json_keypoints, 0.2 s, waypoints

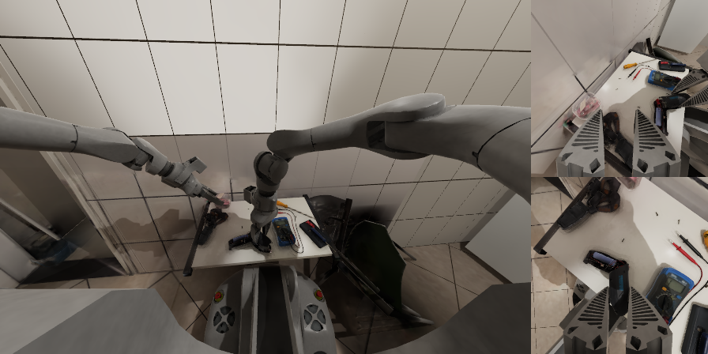R 210 39 67, 9 10 -99, 69 -72 -1, 42. L 346 232 154, 35 -50 -79, -82 -57 0, 71. Base. Camera -241 28 607, 86 -2 -50, -2 -100 1
{"right": {"points": [199.3, 27.3, 186.0, 188.3, 61.3, 67.3, 231.6, 16.4, 66.8]}, "left": {"points": [303.6, 292.7, 248.7, 308.7, 206.0, 154.1, 383.7, 258.5, 154.3]}, "base": [0.0, 0.0, 0.000]}

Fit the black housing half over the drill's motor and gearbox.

{"right": {"points": [197.3, 26.0, 180.3, 187.6, 57.9, 61.5, 227.5, 16.7, 61.0]}, "left": {"points": [303.8, 292.7, 248.7, 308.6, 205.9, 154.0, 383.8, 258.6, 154.1]}, "base": [0.0, -0.2, 0.000]}
